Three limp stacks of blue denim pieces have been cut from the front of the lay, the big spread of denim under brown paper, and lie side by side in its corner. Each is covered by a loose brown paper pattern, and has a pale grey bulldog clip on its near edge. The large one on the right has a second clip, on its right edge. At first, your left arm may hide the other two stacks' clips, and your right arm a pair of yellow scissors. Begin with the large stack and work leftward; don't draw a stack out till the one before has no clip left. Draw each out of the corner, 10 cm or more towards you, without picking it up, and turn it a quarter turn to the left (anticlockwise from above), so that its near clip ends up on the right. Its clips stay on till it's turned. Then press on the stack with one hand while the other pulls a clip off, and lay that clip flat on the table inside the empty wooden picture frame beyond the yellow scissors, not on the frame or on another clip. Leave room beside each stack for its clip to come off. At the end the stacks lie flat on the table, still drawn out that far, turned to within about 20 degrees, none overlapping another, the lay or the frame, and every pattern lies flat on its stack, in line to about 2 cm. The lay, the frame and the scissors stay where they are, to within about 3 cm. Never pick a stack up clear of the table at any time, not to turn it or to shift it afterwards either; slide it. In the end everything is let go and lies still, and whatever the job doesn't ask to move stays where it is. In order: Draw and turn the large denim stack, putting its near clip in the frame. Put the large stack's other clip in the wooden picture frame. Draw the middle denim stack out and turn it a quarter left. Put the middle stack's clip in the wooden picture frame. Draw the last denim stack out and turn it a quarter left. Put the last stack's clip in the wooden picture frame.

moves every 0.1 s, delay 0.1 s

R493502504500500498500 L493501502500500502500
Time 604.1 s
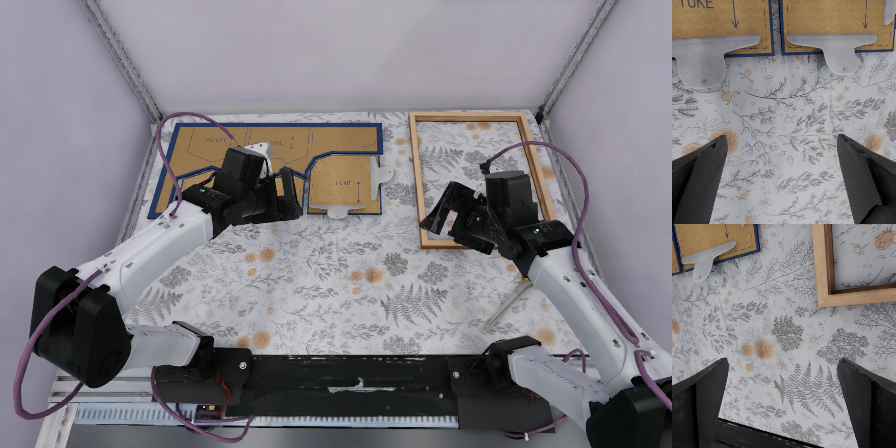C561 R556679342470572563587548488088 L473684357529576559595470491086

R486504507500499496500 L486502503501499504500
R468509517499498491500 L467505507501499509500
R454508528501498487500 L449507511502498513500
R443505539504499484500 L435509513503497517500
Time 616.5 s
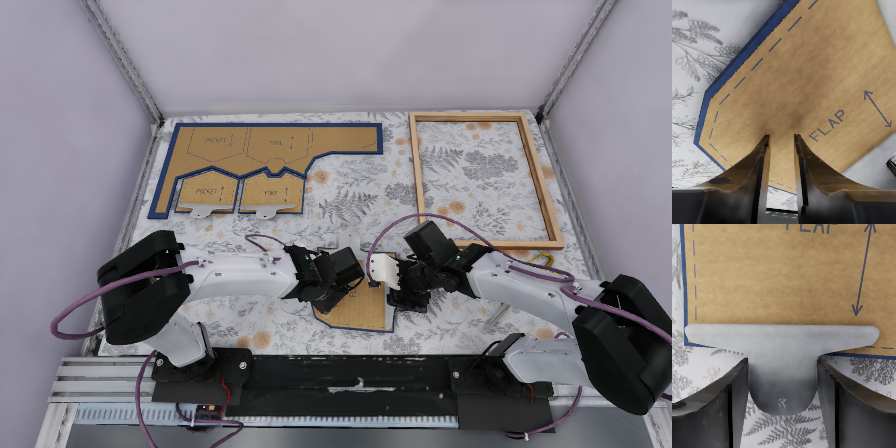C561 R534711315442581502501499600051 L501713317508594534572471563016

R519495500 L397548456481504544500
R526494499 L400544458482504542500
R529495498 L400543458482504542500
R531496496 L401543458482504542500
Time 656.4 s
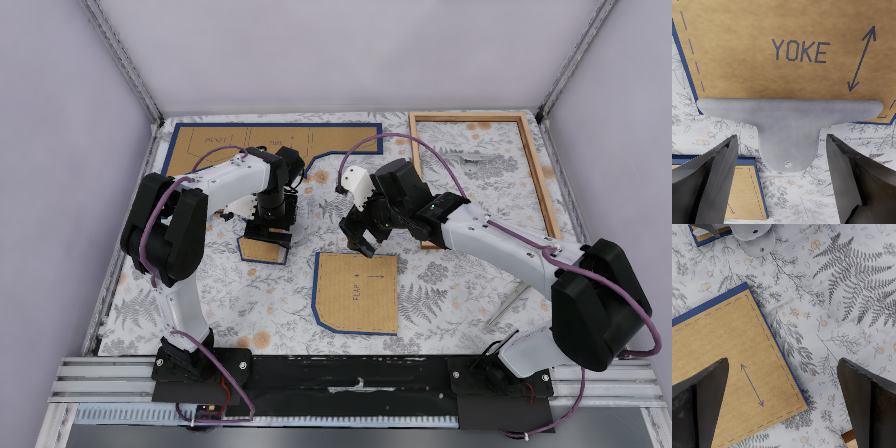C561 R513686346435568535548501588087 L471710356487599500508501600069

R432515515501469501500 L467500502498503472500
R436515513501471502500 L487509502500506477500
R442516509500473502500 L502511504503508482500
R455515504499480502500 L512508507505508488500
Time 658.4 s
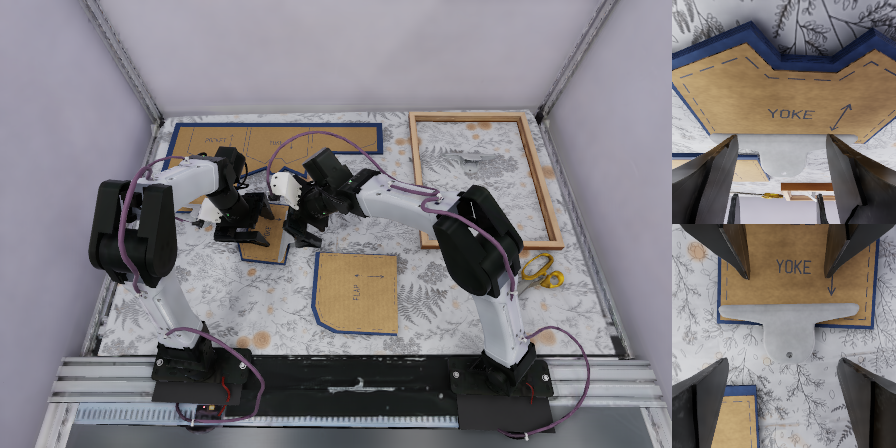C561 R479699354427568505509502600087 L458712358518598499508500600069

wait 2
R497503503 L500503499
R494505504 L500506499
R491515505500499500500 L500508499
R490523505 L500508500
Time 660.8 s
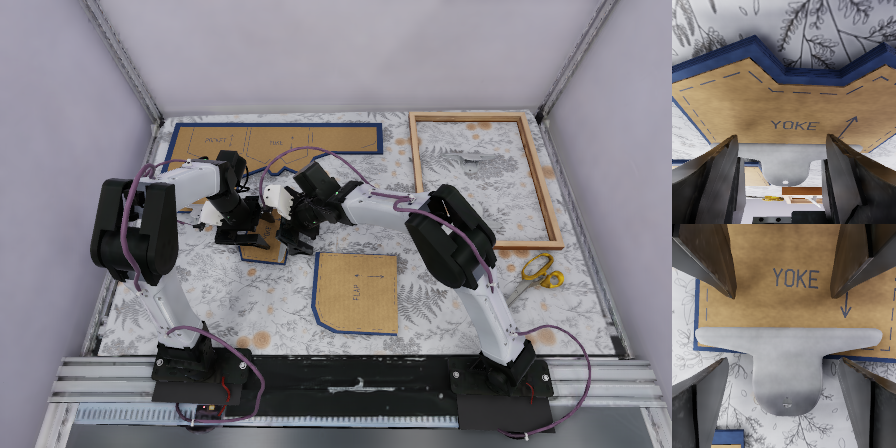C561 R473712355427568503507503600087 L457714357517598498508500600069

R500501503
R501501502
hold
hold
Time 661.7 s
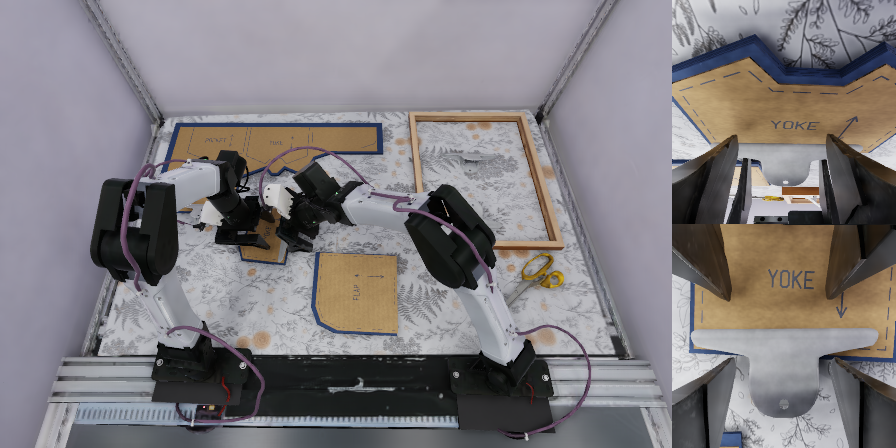C561 R473712355427568504508502600064 L458714357518598499508500600069

R500500501500499500460 L488520492496499507500
R501500500500500500460 L486521489495499508500
R501500500500500500460 L484520489495499509500
R504497500 L467534476489499518500
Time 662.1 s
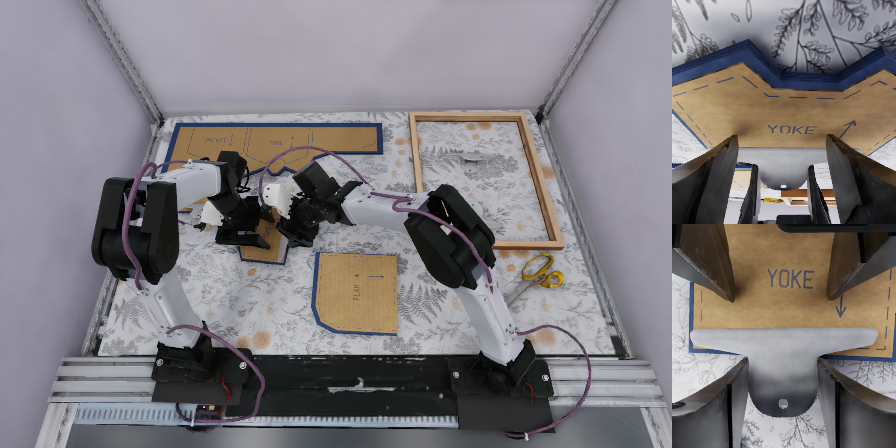C561 R472712355427568504508502600051 L457715358517599499508499600069

R507494500 L450548464484500527500
R515492498 L447551461483500529500
R522490496 L445553458482501531500
R532487494 L445549460483501531500
R541484494 L446548460483501531500
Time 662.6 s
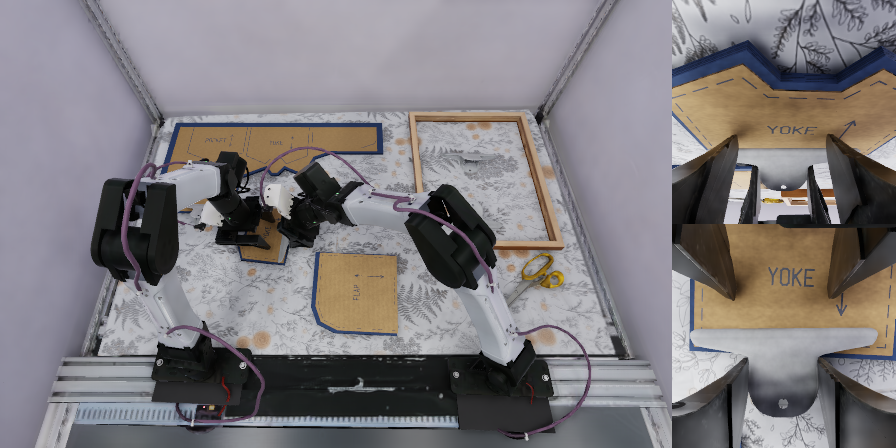C561 R473712355427568504508502600051 L457715358517598500509498600069

R546481494 L446547462483501530500
R547478495 L446547462483500530500
R544475496 L446548461483500530500
R538475492501497502490 L446548461483500530500
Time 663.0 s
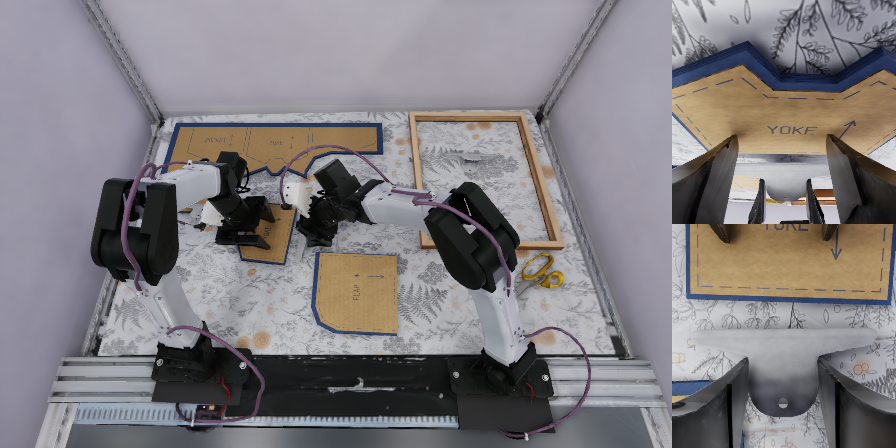C561 R485710355428569505510502599051 L457715358517599500509498600069

R529470490501496502490 L446548461483500530500
R523464489500496503490 L446548462483500530500
R515461490500496503490 L460537472487500523500
R511463490500497503490 L473527481491500516500
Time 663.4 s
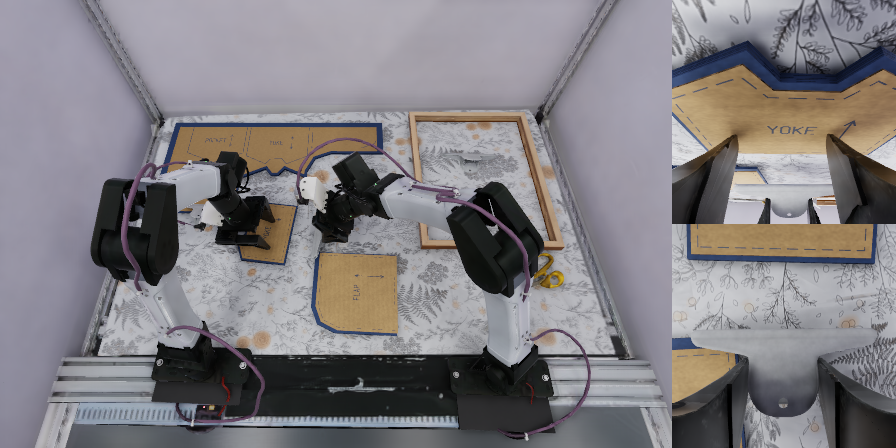C561 R494705355429570506510502600051 L457715358517599500509498600069

R507471491500497503490 L486515489495500508500
R504476493500497503490 L499503497499500501500
R502478496501497503490 L501502497498500500500
R502478498502498504490 L502498499499500499500
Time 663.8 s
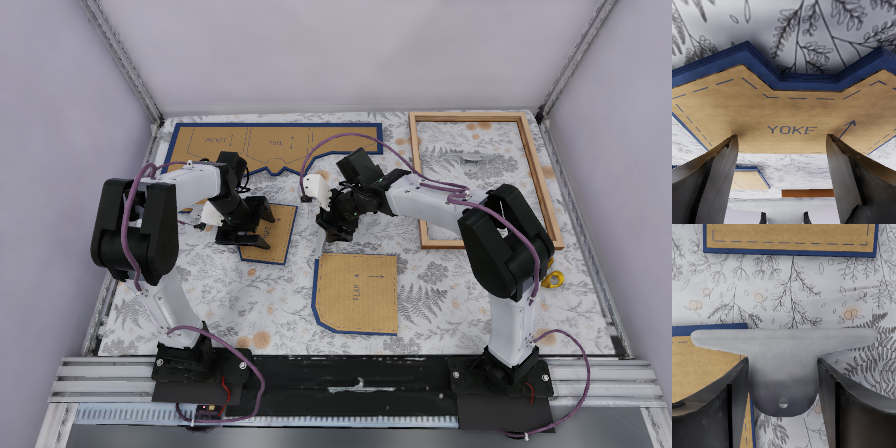C561 R496702354430571504509504600051 L457715358517599500509498600069

R500477499502498504490 L501488499
R500478499502498505490 L501477499
R500479499502498504490 L500468499
R500484500502499504490 L500461501
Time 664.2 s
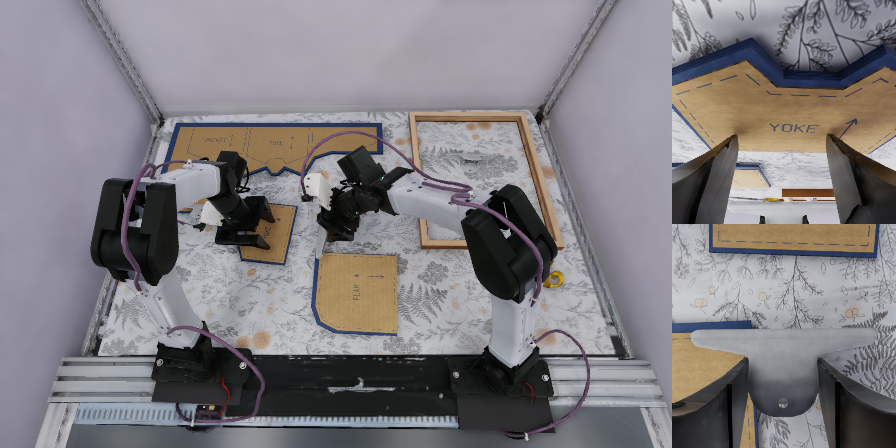C561 R496701353429571503508504600051 L457715357517599499509499600069

R499493500 L500466501
R499501499 L500476499
R500505499 L500487497
R500506500 L500491498
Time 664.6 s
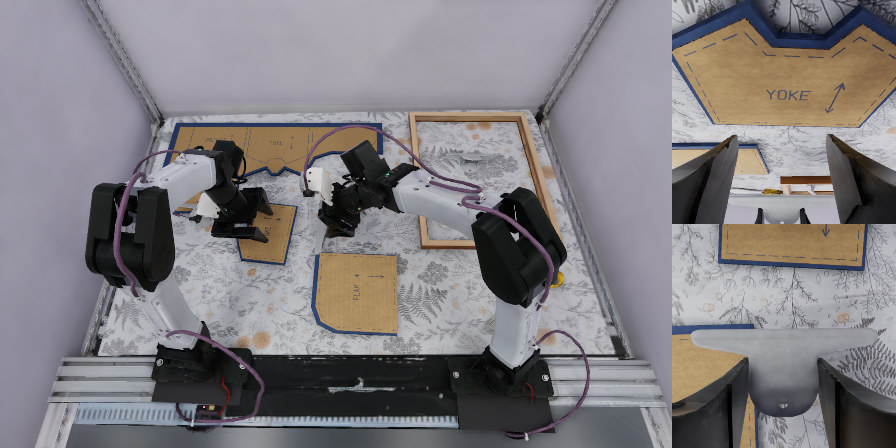C561 R496695353426567504507502600051 L457707358517599499509499600069

R500506500 L500491500
R501506500 L500491501
R500505500 L500492502
R500505500 L500495502
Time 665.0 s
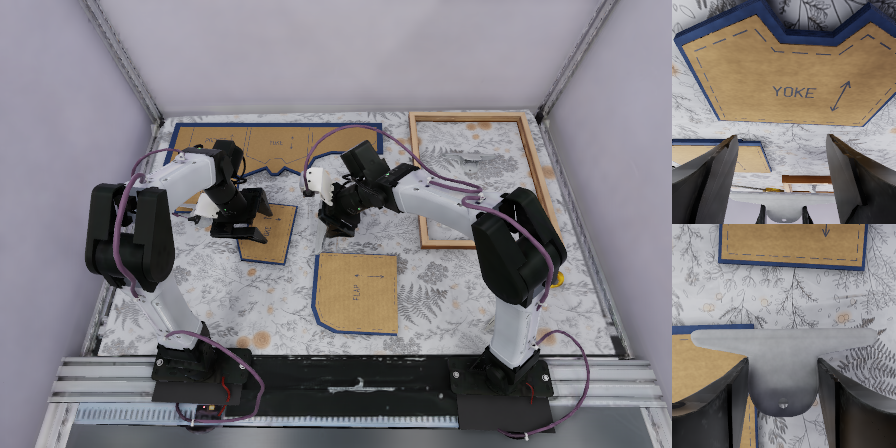C561 R496695353426567504507502600051 L457706357517599498509500600069

R500505500 L500498502
R501505500
R501505500
R501506499
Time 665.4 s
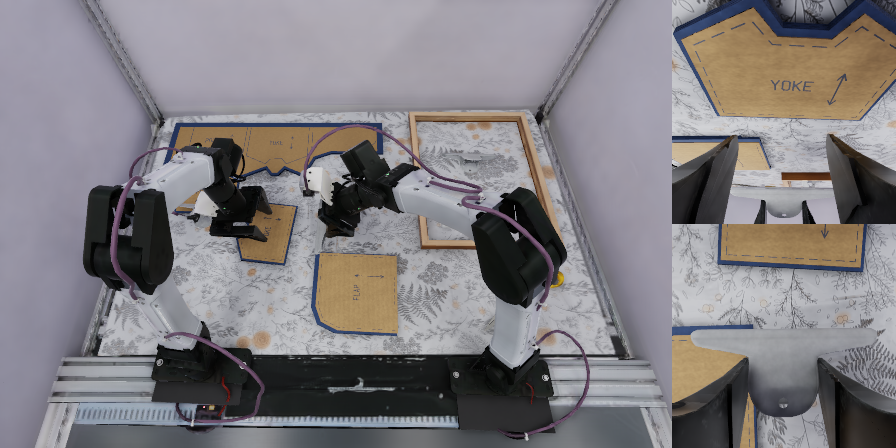C561 R496695354426567504507501600051 L457705357517599499509499600069

R501506499
R505499499 L500494501500500500518
R509492499 L500487500500500500518
R532489506498510498490 L492481503501510502513
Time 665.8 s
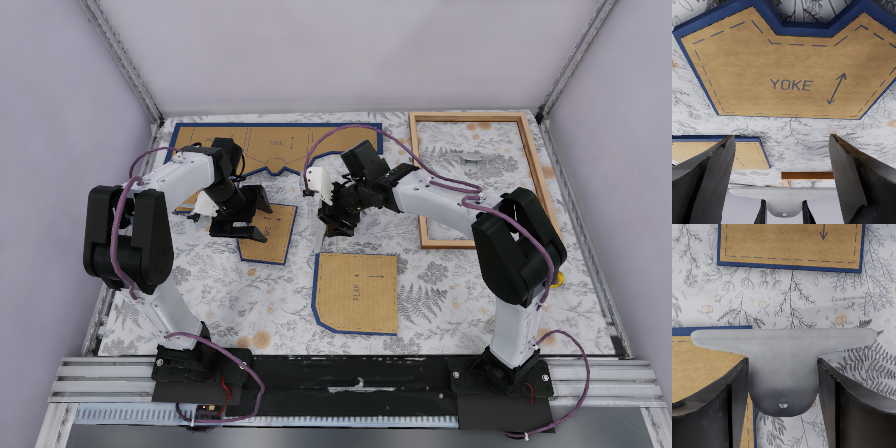C561 R496695354426567504507501600051 L457704358517598499509499600079

R553486512498518498490 L483477504503520504500
R574485519499527498490 L473482505505532506500
R583481525501533499490 L465491504505540508500
R583481529503535499490 L459503502504544510500
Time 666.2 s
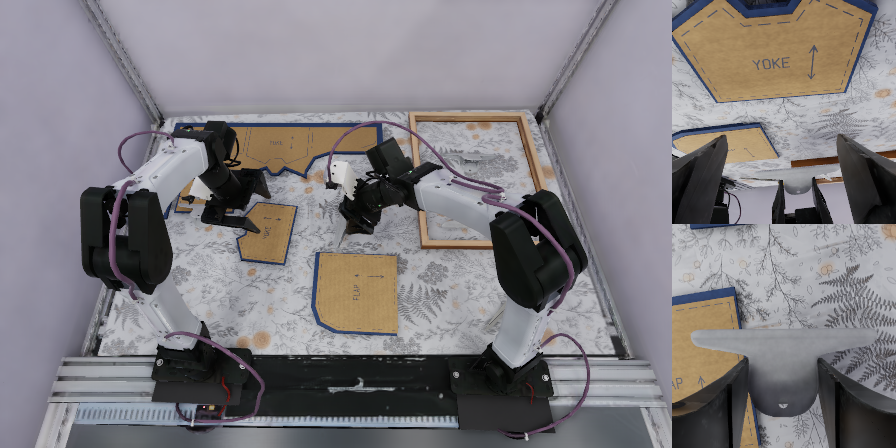C561 R511696357429569513523505597051 L455695362517598504524492597086

R582485531503536499490 L459509502503547511500
R582489531502537498490 L458511503504548512500
R583490530502537498490 L458509505505549511500
R583490530502537497490 L458507507506550511500
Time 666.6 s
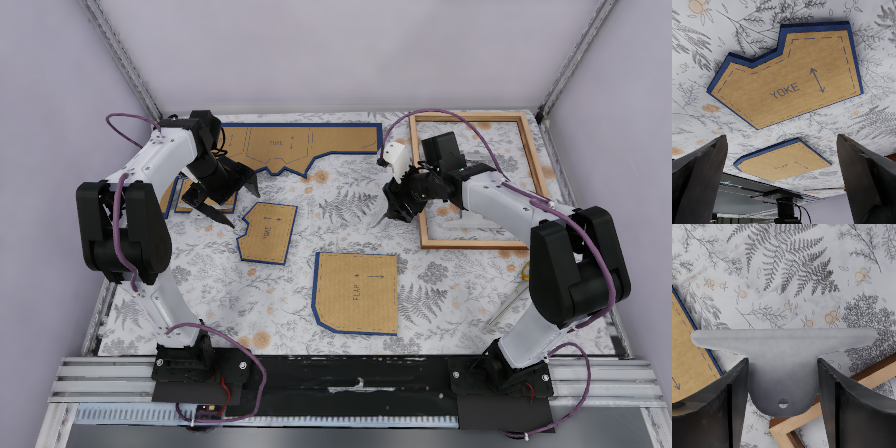C561 R537694366439570536555505583051 L446695364512599505560489579086

R584489529502537497490 L457507510507550511500
R584488529502537497490 L457508511507550512500
R585489528502537497490 L456508511507549512500
R586489529502537497490 L454509516508549511500
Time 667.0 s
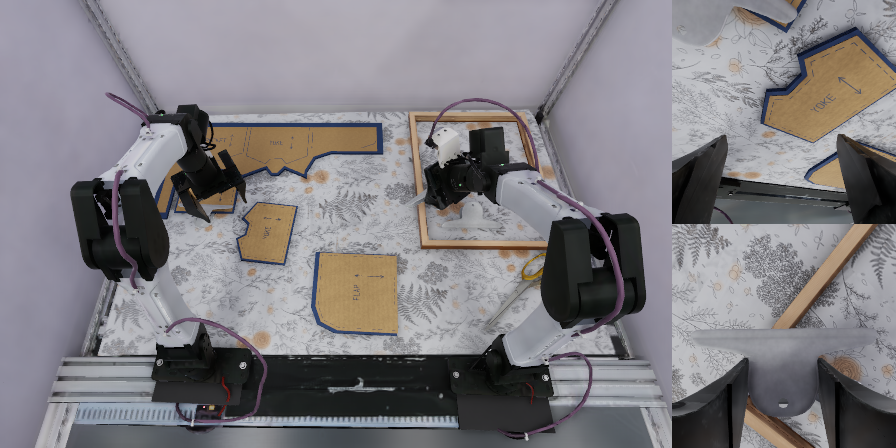C561 R562694375457572554581505558051 L436694365507599507589490545086

R586488531502538496490 L452510520509548511500
R586488535502538496490 L453516521508538509500
R587490536502538496490 L455521521506529508500
R576504531502533496490 L464521518504519506500
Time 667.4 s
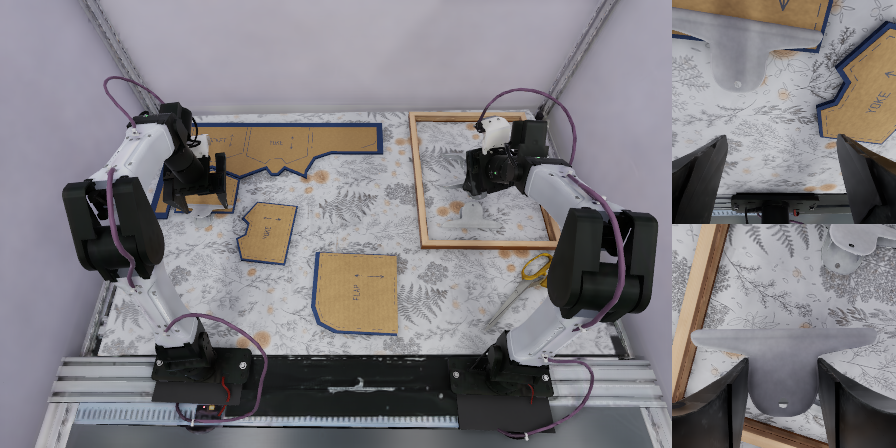C561 R587694383480573565596503526051 L425695368505599512600494508086

R564517525502528496490 L473520515502513504500
R541530517502519497490 L484514512502508503500
R524535513502512497490 L490510510502505502500
R514530510504508497490 L493507509502504502500
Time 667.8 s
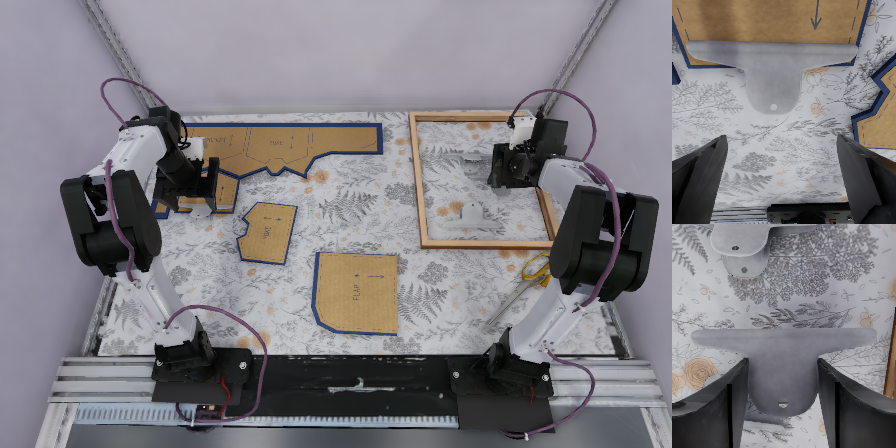C561 R603700388496575566600502504051 L418699370504599513600496497086

R510528506503506497490 L493507508502502502500
R509519506503505497490 L494506508502502502500
R508511507504504497490 L494506508502501502500
R508503506504504497490 L494506506
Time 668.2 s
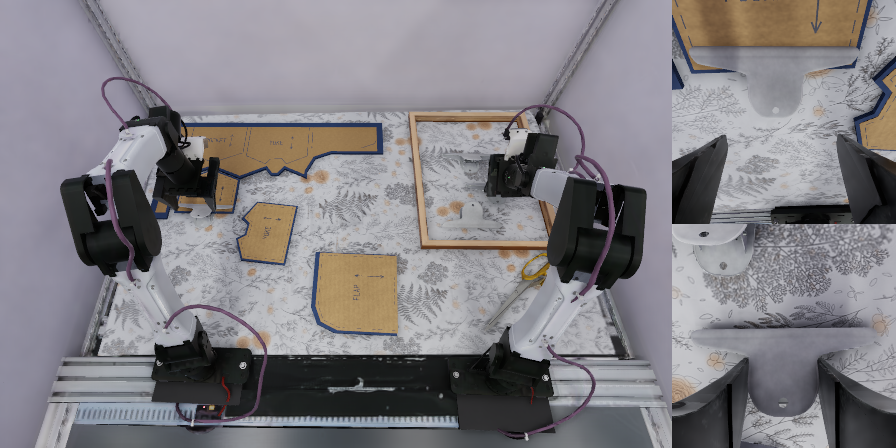C561 R604711389498575567600502501051 L418700370504599514600497495086

R508500505503504497490 L495505504
R507499503502504497490 L496502502
R507500502501504498490
R507501501500504498490
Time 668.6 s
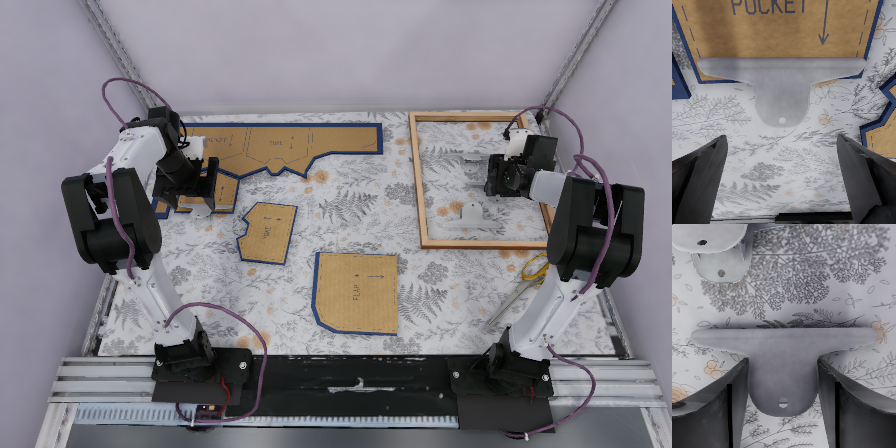C561 R605711391498573569600501501051 L417701372503599515600498494086

R506501500500504498490
R506501500500503498490
R504501500
R503501500
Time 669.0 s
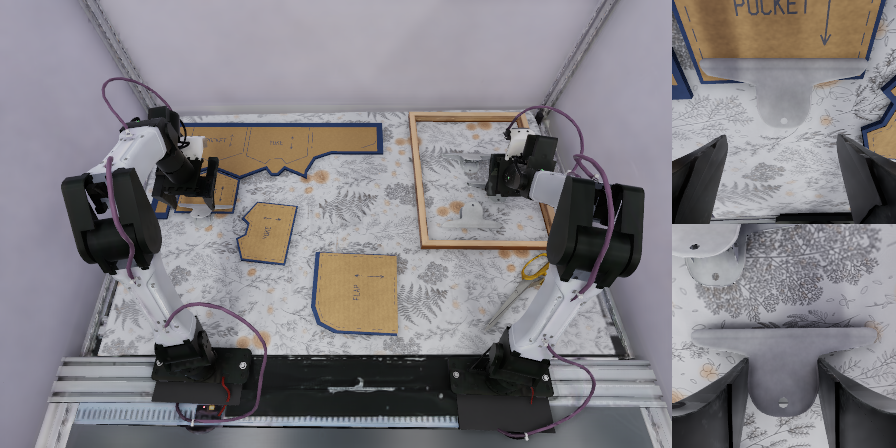C561 R606711391501572569600500498051 L416701372503599515600498494086

hold
hold
hold
L501500499
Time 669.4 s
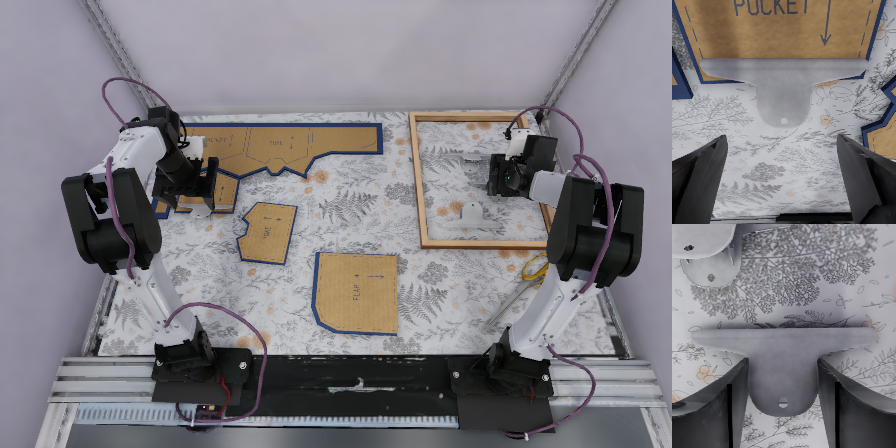C561 R606711391502572569600500498051 L416701372503599515600498494086

hold
R500500500499500500537 L501504499
R500500500500500500537 L501508499
R499494499499500500534 L501518500
R499488498 L500528501
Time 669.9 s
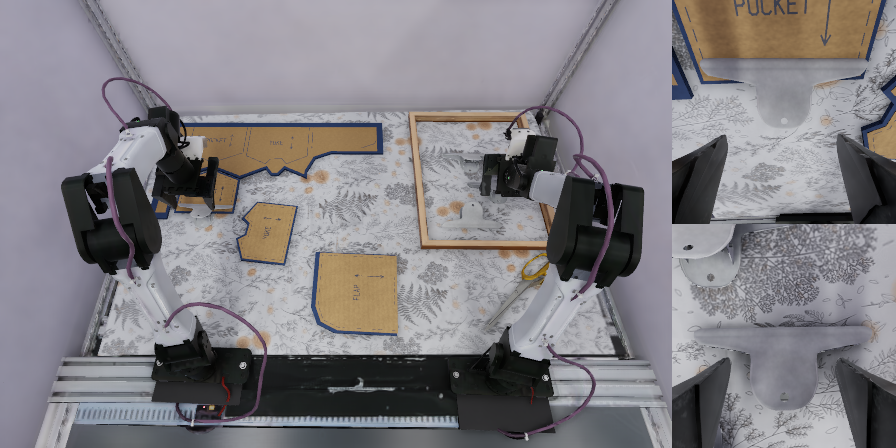C561 R606711391502572569600500498084 L416701372503599515600498494086

R499472495 L500537501
R499455493 L500542501
R499442494 L499534502
R501432498504500499500 L499526503
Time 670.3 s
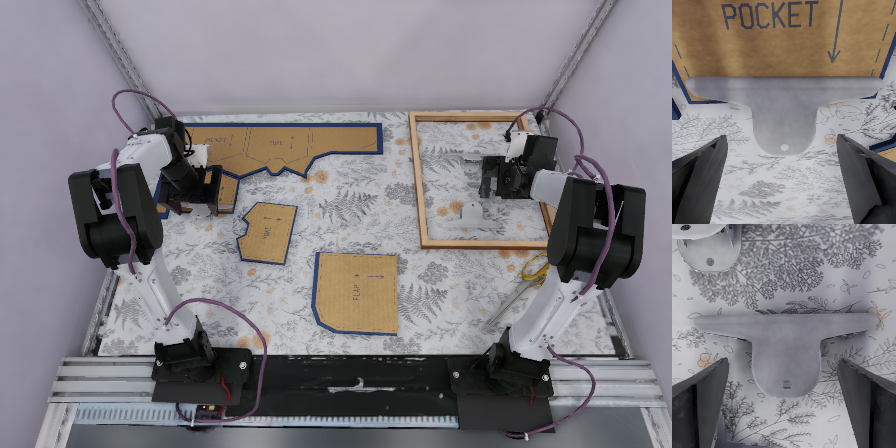C561 R606710388501575566600501498087 L416710372503599514600498494086

R501442499505500499500 L499515505
R500458496 L500509505
R498476495 L500506504
R498482496 L501503505
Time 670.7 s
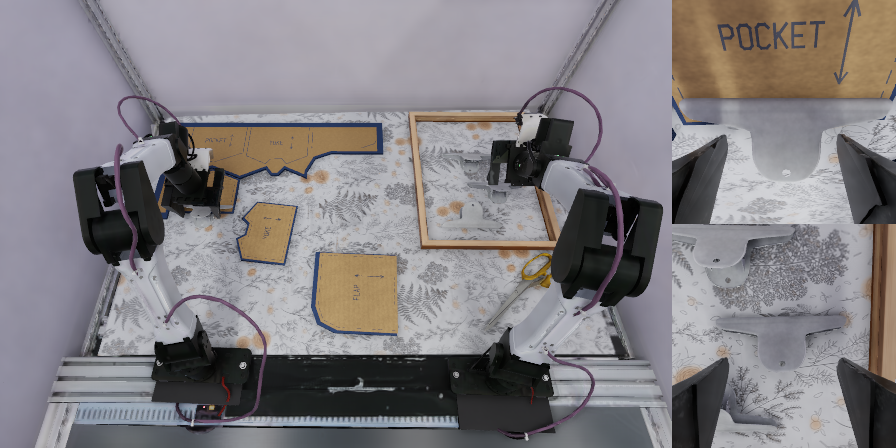C561 R607697389502572569600499497087 L416713374503599515600498494086

R498481500 L501502505
R499479502 L501500505
R499478503 L501499504
R499478503 L501499503
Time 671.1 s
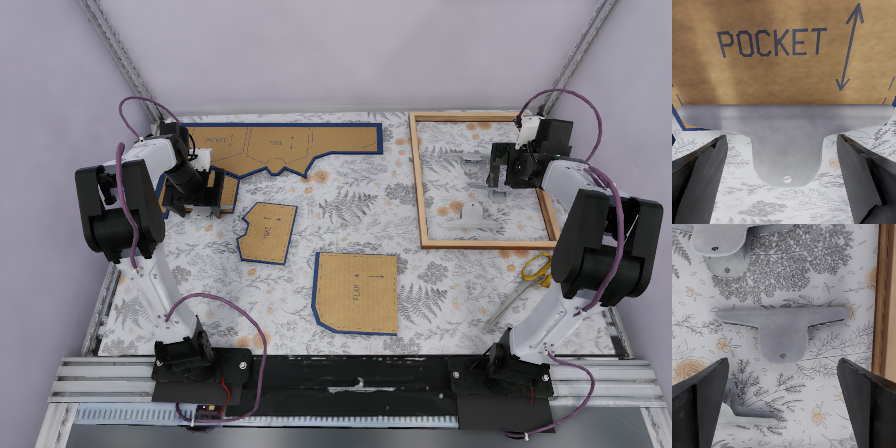C561 R606698387502574567600500497087 L416715374503599515600498494086

R499479503503500499500 L501499503
R499484502 L501499502
R499492501
hold
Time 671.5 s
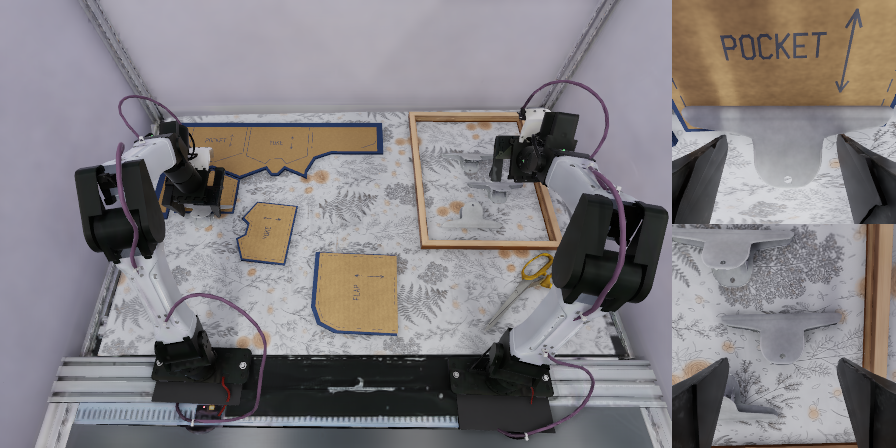C561 R607692388503572569600499497087 L416714375503599515600498494086

R499505498
R499505499
R499504500
R499504500
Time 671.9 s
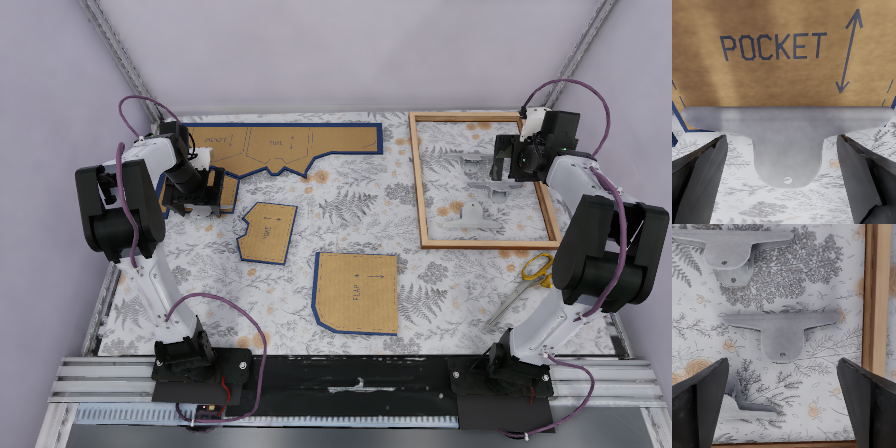C561 R606692388503572569600499497087 L416714375503599515600498494086

R499504500
R500504500
R500504500
R500504500
R500504500
R500503500 L501500501500500500460
R500503500 L501500501500500500460
R500503500 L501500501500500500460
R500503500 L500501500500500500460
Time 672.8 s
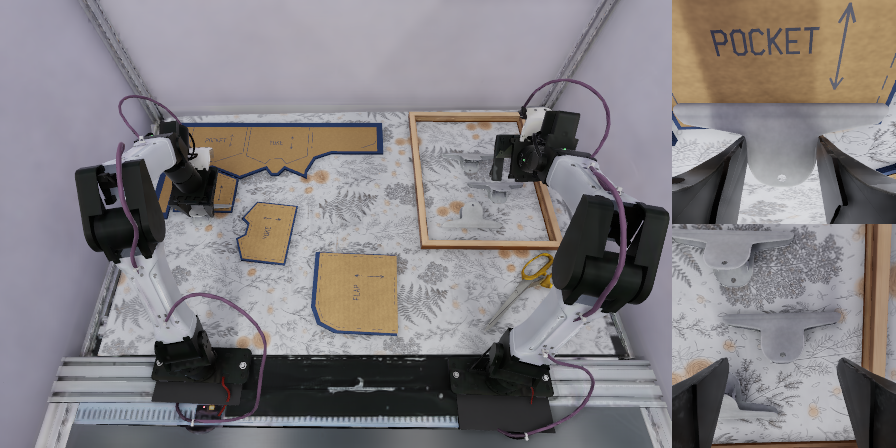C561 R606692388503572569600499497087 L416714375503599515600498494051

R500503500 L500501500500500500460
R500503500 L500501500500500500460
R500503500 L501496500
R500502500 L501491500
